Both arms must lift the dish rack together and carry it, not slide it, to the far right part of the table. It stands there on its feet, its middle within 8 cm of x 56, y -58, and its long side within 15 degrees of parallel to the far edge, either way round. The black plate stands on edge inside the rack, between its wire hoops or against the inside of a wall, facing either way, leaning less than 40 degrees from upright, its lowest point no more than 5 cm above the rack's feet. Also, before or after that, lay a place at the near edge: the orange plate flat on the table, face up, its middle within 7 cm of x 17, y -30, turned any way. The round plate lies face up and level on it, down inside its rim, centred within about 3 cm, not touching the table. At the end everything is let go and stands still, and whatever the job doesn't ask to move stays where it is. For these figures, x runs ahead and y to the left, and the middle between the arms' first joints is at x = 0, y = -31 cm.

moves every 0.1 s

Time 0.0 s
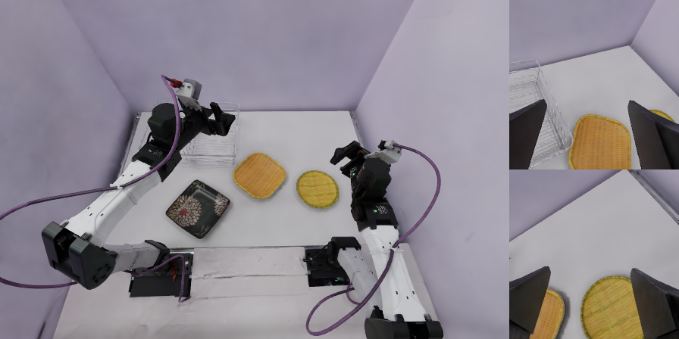C559 R585650356525521594587538468088 L480624377553505584583475449088

R492508499497499504460
R484516498495497507460
R475526497492496512460
R470533496489496515481
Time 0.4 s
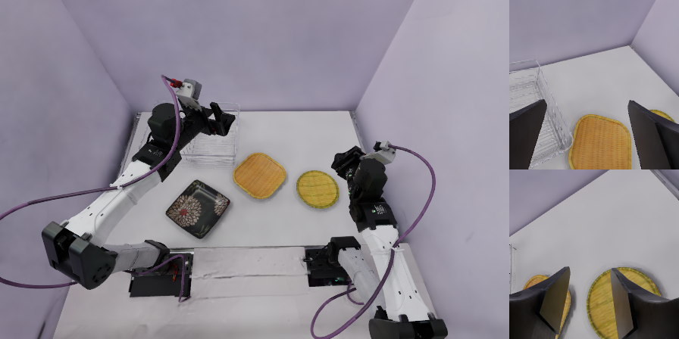C559 R580653356519526595586542471040 L480624377553505584583475449088

R476531496490498514485
R476532496489499515495
R475533495489499516500
R477528496490499515500
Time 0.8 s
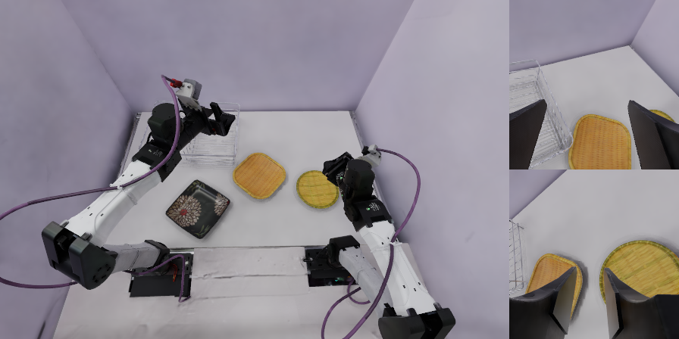C559 R571663355510538592581550470031 L480624377553505584583475449088

R474531496489498515500
R472531496489498516500
R472528496491497515500
R470529495490496516500
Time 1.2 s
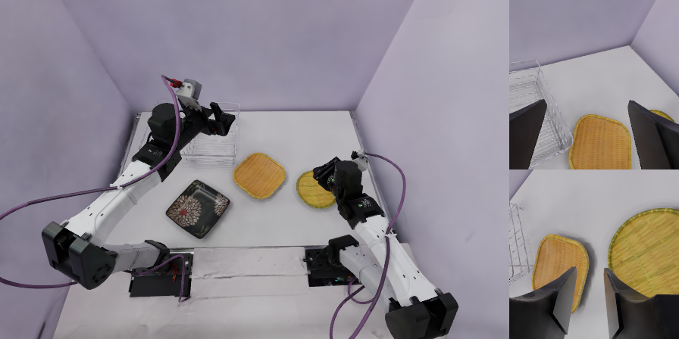C559 R565671354503548588576555467031 L480624377553505584583475449088

R469529495490496518500
R471523497492496516500
R467524498492496517500
R465522499493496518500
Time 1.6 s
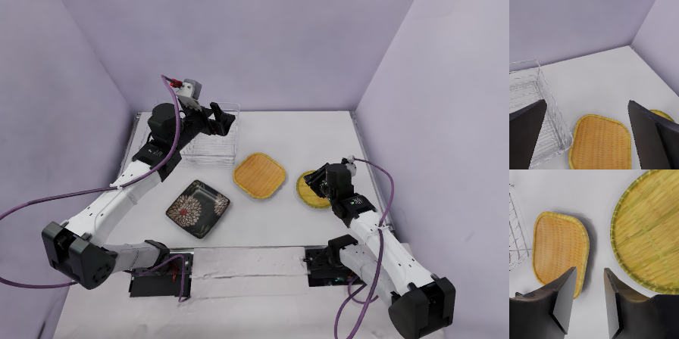C559 R556683351492560580570561462031 L480624377553505584583475449088

R468517501495496517500
R467518501494496518500
R467515502495497518500
R467513502496496518500
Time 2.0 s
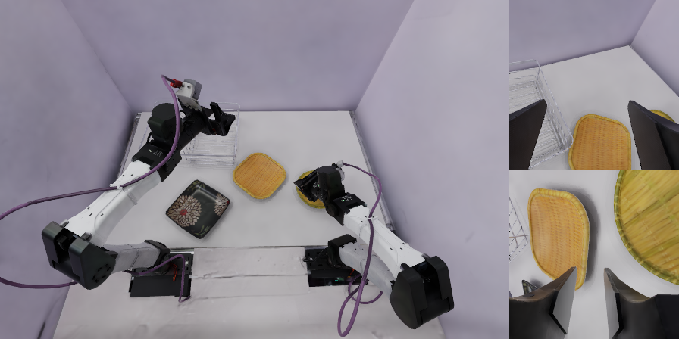C559 R548692349481566572563565457031 L480624377553505584583475449088

R474505503498497514500
R478502504500498513500
R479499505501498511500
R480502503500498510500
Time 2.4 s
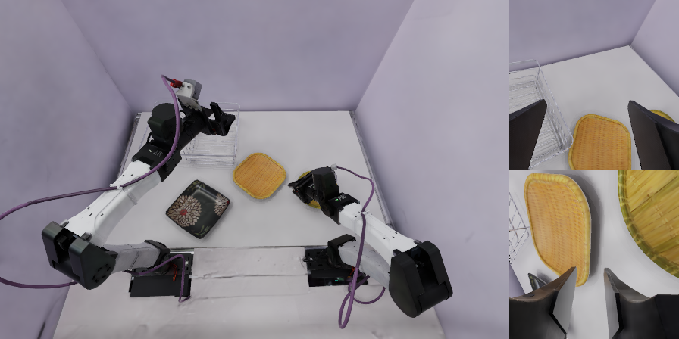C559 R544696349475567570558568455031 L480624377553505584583475449088

R482503502499498509500
R485500503500498509500
R486499503501498508500
R487499503501498507500
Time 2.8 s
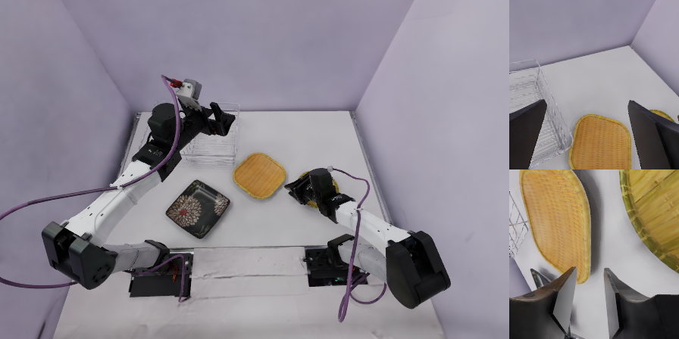C559 R540699349469568567554570454031 L480624377553505584583475449088

R487500503500499507500
R487500502500499507500
R489498502501499506500
R492496502501499504500
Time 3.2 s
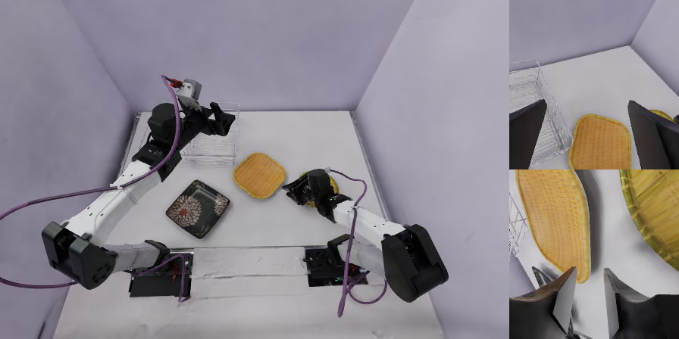C559 R538700349467568565552571452031 L480624377553505584583475449088

R494494503502499503500
R494494503502499503500
R495494503502499503500
R495494503502499503500
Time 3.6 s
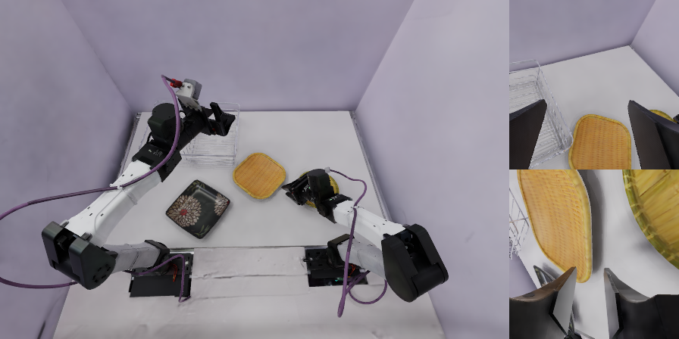C559 R538700349466568565552571453031 L480624377553505584583475449088

R496495502
R497497502
R498498501
hold
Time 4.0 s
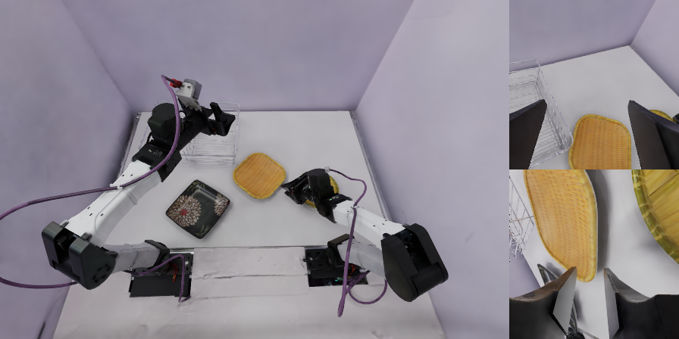C559 R537699349464566566550573454031 L480624377553505584583475449088

hold
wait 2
R495512505
R491521509
R491522510
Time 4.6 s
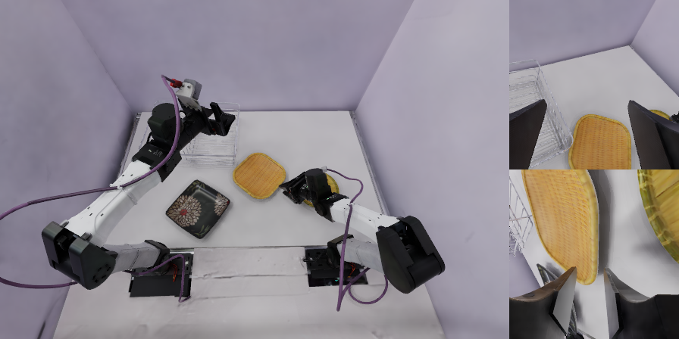C559 R535703350463567564551572454031 L480624377553505584583475449088

R492519511
R491508514504502501500
R490504516505502502500
R492505515504503501500
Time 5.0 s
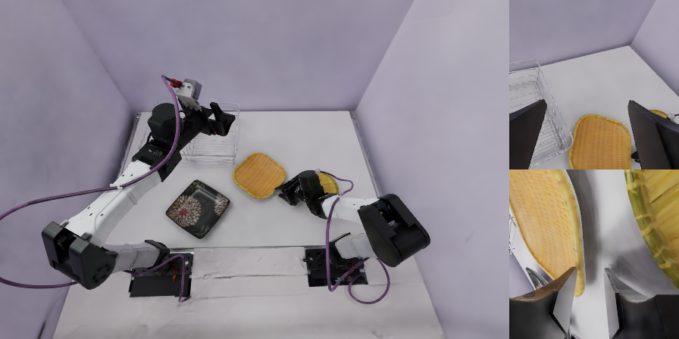C559 R531709351462568562551572453031 L480624377553505584583475449088

R494501516504503500500
R495499516504503500500
R495501515503503499500
R498501513502503498500
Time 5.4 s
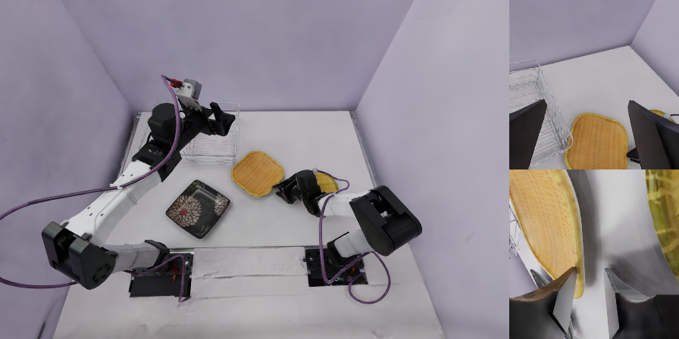C559 R529710354460566564549574455031 L480624377553505584583475449088

R498501512501503497500
R499502511501503497500
R498502511500503497500
R500502509500503497500
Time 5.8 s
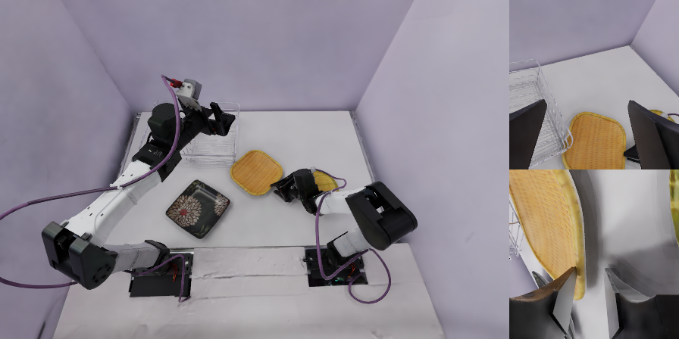C559 R527710356460565565549575455031 L480624377553505584583475449088

R502502507500503497500
R504502506500503497500
R504502505500503497500
R504502505500503497500
R504502505500502497500
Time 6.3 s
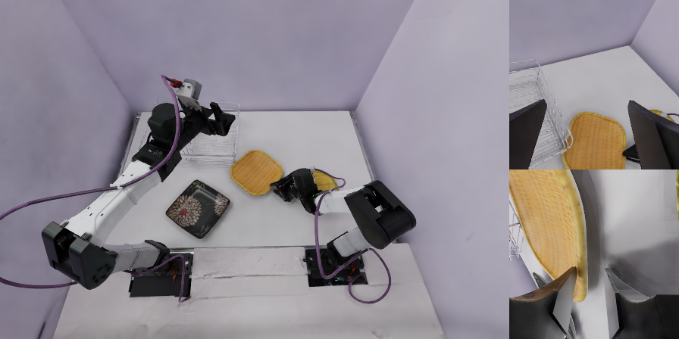C559 R527710356461565565549575455031 L480624377553505584583475449088

R504502505500502497500
R503502503
R503502501
R502502500
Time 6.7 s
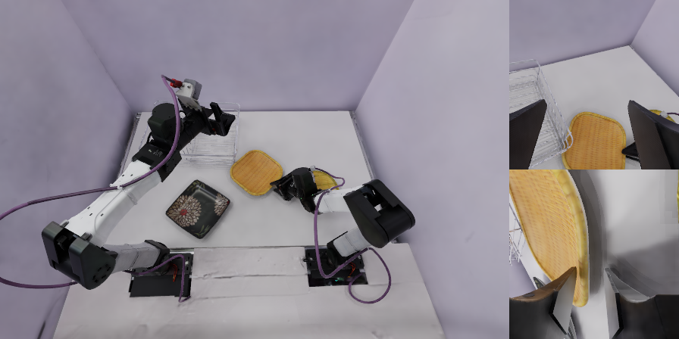C559 R527710358463565566549574454031 L480624377553505584583475449088

R502502499
R502502499
R502502499
R501502498
R501502498
R501502498
R501501499
R501501498
R500501498
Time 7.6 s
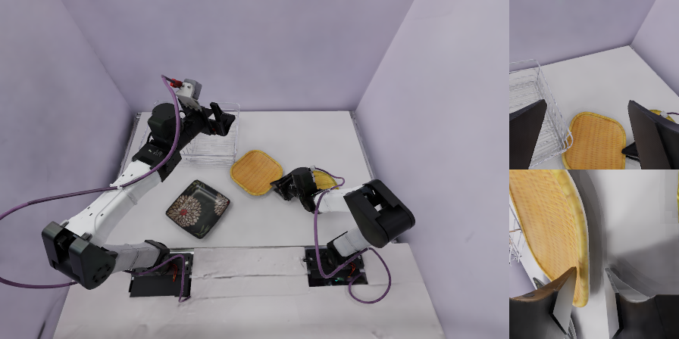C559 R527710358463565566549574454031 L480624377553505584583475449088

R501502498499500499470
R501501498500500499470
R501501498500500500481
R502504497499500499490
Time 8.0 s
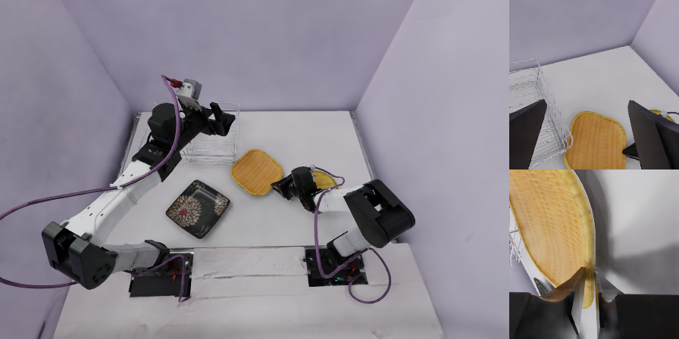C559 R527709358463565567549574455011 L480624377553505584583475449088

R502503497499500499490
R502503497499500500490
R502490497503500505490
R501476497508500510490
R499461497512499515490
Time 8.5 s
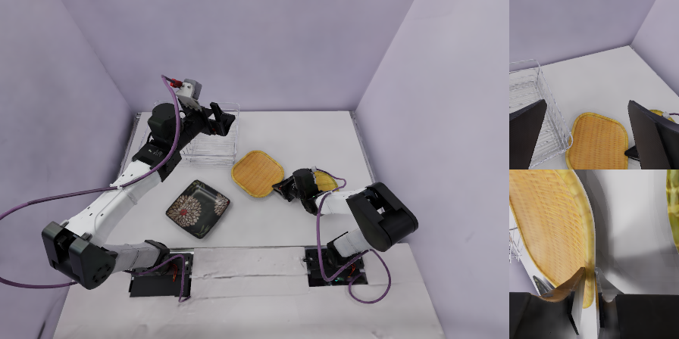C559 R529709356463565567549574455011 L480624377553505584583475449088

R496447503517499520490
R491448512517499519490
R485449517517498518490
R482452520515498517490
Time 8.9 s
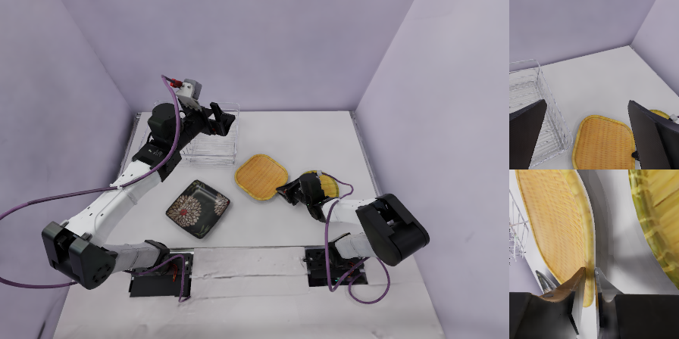C559 R532708353462563568547577456011 L480624377553505584583475449088

R482454520515498516490
R482455519515499516490
R482455520515499516490
R484456519514499515490
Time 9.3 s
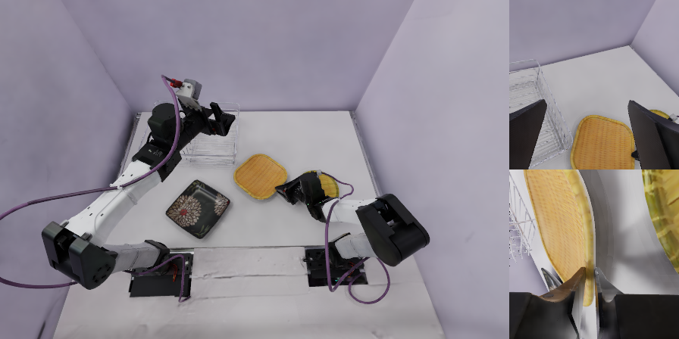C559 R530705353459560569544579457011 L480624377553505584583475449088

R486461518513499512490
R489466516513499510490
R491471515512500507491
R493477513510500505491
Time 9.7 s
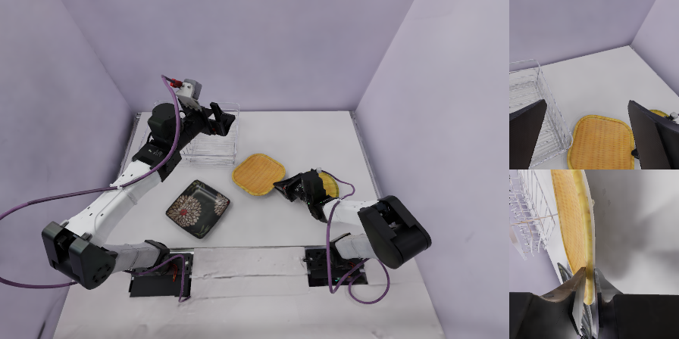C559 R528700355455553572538584462010 L480624377553505584583475449088

R496483511508500503491
R497488508505500502491
R499493506503500500491
R500496504
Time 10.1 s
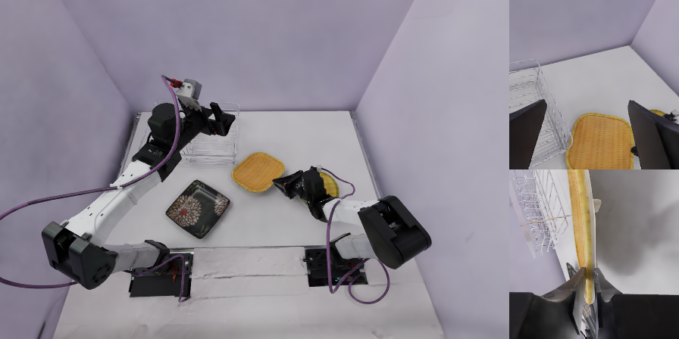C559 R527697357453548574535587466010 L480624377553505584583475449088

R500498503
hold
R501502500
R501502499
